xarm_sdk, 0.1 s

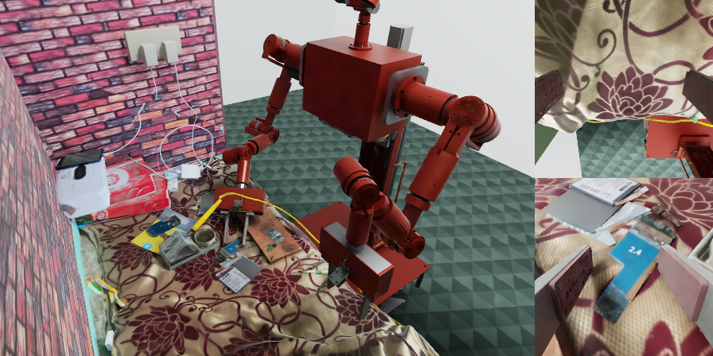R 466 12 19, 53 62 -58, 75 -66 -1, 51. L 392 411 121, -1 2 -100, -1 -100 -2, 94. Camera 819 717 793, -46 -68 -56, -83 56 0
right.set_servo_cartesian([465.6, 12.4, 19.5, -179.2, -54.5, 48.3])
right.set_gripper_position(465)
left.set_servo_cartesian([392.3, 410.9, 120.6, -178.9, 0.5, -0.7])
left.set_gripper_position(850)

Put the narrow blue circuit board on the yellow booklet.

right.set_servo_cartesian([467.5, 11.5, 18.4, -179.8, -54.5, 49.2])
right.set_gripper_position(469)
left.set_servo_cartesian([393.1, 412.8, 121.7, -178.9, 0.4, -0.6])
